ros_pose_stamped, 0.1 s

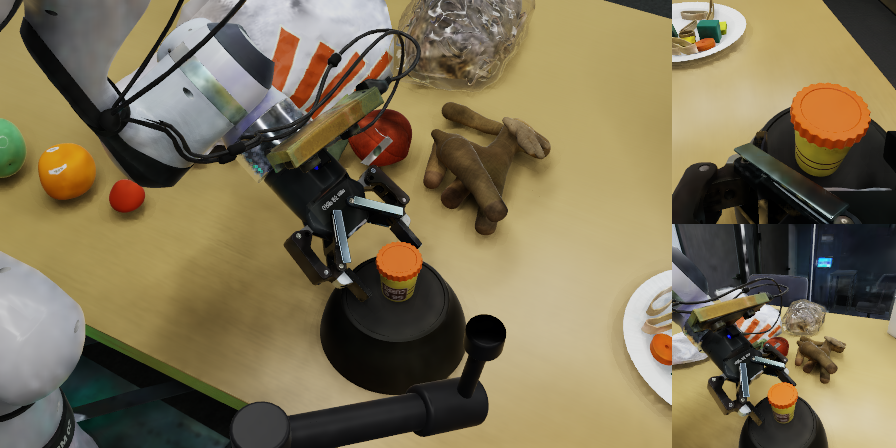R 334 -249 94, -14 -86 -49, -99 16 0, 81. Camera -214 -512 863, 56 34 -75, 52 -86 0
pose: {position: {x: 0.3339, y: -0.2492, z: 0.0937}, orientation: {x: 0.561, y: -0.656, z: 0.328, w: 0.384}}
gripper: {position: 0.0806}

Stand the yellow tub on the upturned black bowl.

pose: {position: {x: 0.3392, y: -0.2098, z: 0.1268}, orientation: {x: 0.561, y: -0.661, z: 0.323, w: 0.380}}
gripper: {position: 0.0832}
